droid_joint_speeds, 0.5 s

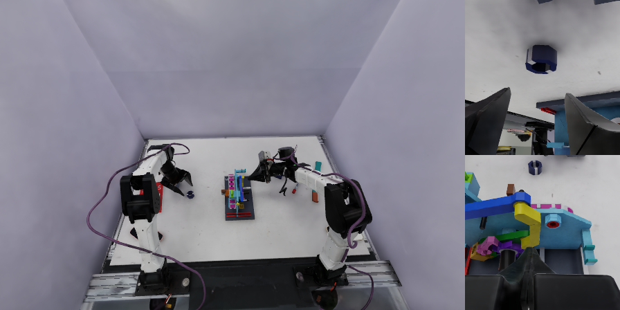R joints 13 111 71 -5 -73 -42, 379 -56 149, -1 98 -20, 100 1 -2, 0. L joints 2 129 105 -75 12 -52, 379 258 63, -14 -22 -97, 82 -57 1, 60. Camera -55 41 878, 62 -2 -79, -4 -100 0

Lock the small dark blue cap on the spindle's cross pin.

[0.00, 0.00, 0.00, 0.00, 0.00, 0.00, 1.00, -0.03, 0.02, -0.18, 0.24, -0.01, -0.06, 0.37]
